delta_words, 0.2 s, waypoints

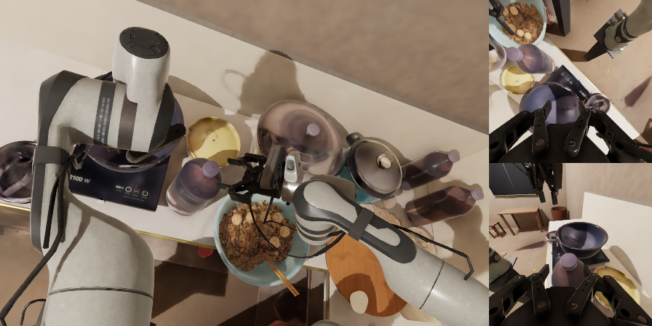R 246 836 352, -80 53 29, 35 0 94, 77. L -5 750 360, 0 100 0, -80 0 -60, 64. Camera 1175, 32 86 40, 94 -34 0

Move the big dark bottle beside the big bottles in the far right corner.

R left 2 up 8 away 1 tipnear 2 tipright 6 close 1 L left 9 up 6 near 1 ccw 2 open 1
